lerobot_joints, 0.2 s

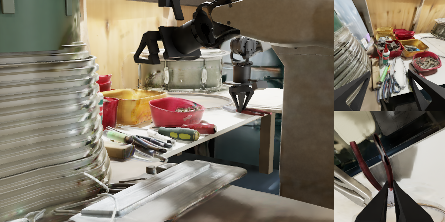R joints -45 -67 90 117 40 3 64, 342 -257 18, 0 -1 -100, 45 89 -1, 12. L joints -53 2 17 -144 8 23 17, 306 276 218, 92 -14 -37, -15 -99 0, 89. Camera -266 1048 275, 56 -81 -18, -82 -57 0
{"right_j1.pos": -45.2, "right_j2.pos": -66.8, "right_j3.pos": 90.1, "right_j4.pos": 117.1, "right_j5.pos": 39.8, "right_j6.pos": 3.2, "right_j7.pos": 63.8, "right_grip.pos": 13, "left_j1.pos": -53.5, "left_j2.pos": 2.5, "left_j3.pos": 16.5, "left_j4.pos": -144.3, "left_j5.pos": 7.8, "left_j6.pos": 23.3, "left_j7.pos": 17.5, "left_grip.pos": 99}

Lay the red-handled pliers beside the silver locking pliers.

{"right_j1.pos": -45.1, "right_j2.pos": -66.6, "right_j3.pos": 90.1, "right_j4.pos": 117.1, "right_j5.pos": 40.0, "right_j6.pos": 3.5, "right_j7.pos": 63.4, "right_grip.pos": 0, "left_j1.pos": -53.5, "left_j2.pos": 2.5, "left_j3.pos": 16.5, "left_j4.pos": -144.3, "left_j5.pos": 7.8, "left_j6.pos": 23.3, "left_j7.pos": 17.5, "left_grip.pos": 99}
